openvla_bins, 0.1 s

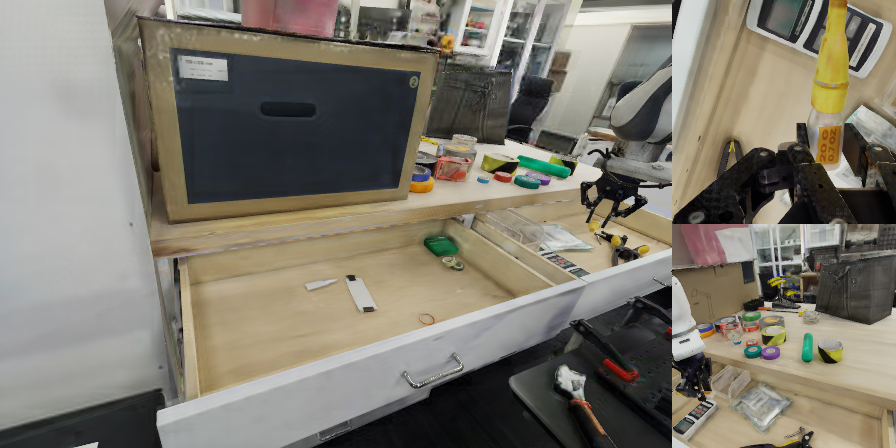R 670 -8 835, -10 87 48, -73 -39 56, 27. Camera 311, 10 -88 -47

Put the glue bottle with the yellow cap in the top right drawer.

135 140 138 128 128 128 1
